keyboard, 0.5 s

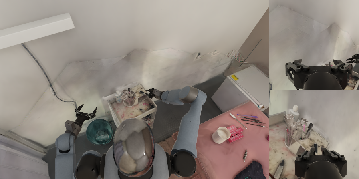R 74 1211 780, -54 62 57, 43 -39 82, 22. L -336 971 513, 26 27 93, 96 -3 -26, 103. Camera 1398, -2 83 55, 100 2 0

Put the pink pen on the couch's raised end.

R> a108 f10 s15 k3 e5 j16
